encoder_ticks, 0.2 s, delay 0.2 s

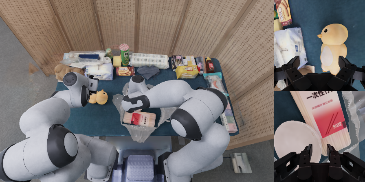R joints 18 13 23 -140 9 148 107, 331 86 79, -16 8 -98, -87 46 18, 33. L joints -10 -25 33 -166 13 164 60, 407 364 200, 37 -3 -93, -93 6 -38, 85. Camera -83 35 1160, 46 2 -89, 9 -100 2
2255,2200,2315,456,2147,3732,3265,33,1934,1765,2422,163,2194,3915,2731,85

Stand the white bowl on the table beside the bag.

2256,2199,2315,457,2145,3729,3270,0,1934,1765,2422,163,2193,3915,2731,85
